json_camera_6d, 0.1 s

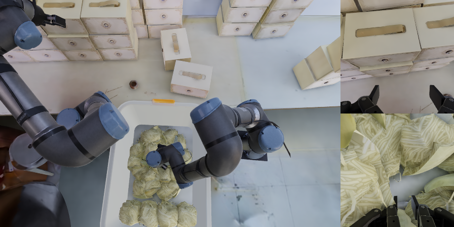R -75 314 1217, 2 31 95, 83 52 -19, 28. L -499 -385 828, 5 -17 98, 99 11 -3, 87. Camera 1087, 1 -31 -95
{"right": {"position": [-0.075, 0.314, 1.217], "rotation": [0.557, -0.793, 0.246, 0.830, 0.524, -0.191], "gripper": 0.028}, "left": {"position": [-0.499, -0.385, 0.828], "rotation": [0.103, -0.979, -0.176, 0.994, 0.109, -0.027], "gripper": 0.087}}

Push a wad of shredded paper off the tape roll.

{"right": {"position": [-0.080, 0.324, 1.232], "rotation": [0.584, -0.774, 0.244, 0.812, 0.551, -0.194], "gripper": 0.035}, "left": {"position": [-0.499, -0.385, 0.828], "rotation": [0.103, -0.979, -0.176, 0.994, 0.109, -0.027], "gripper": 0.087}}
